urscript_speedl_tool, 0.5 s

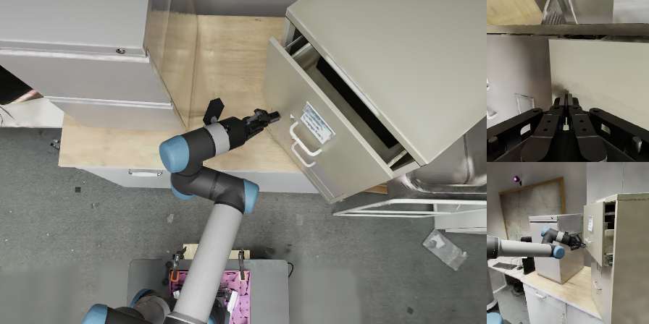R 77 939 306, 82 37 43, 29 -93 24, 1. Camera 1414, 0 98 20, 100 0 0

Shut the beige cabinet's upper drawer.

speedl(in_tool([0.008, 0.020, 0.048, 0.00, 0.00, 0.00]), a=5)
rq_move(255)
